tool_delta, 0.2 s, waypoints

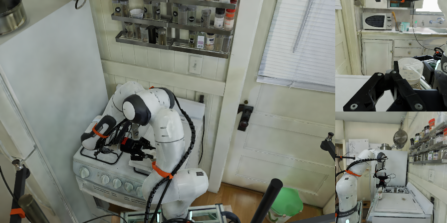R -72 1045 830, 95 5 -31, -31 0 -95, 43. Camera 1236, 0 68 73, 100 0 0

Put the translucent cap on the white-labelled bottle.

R492500500501499500460
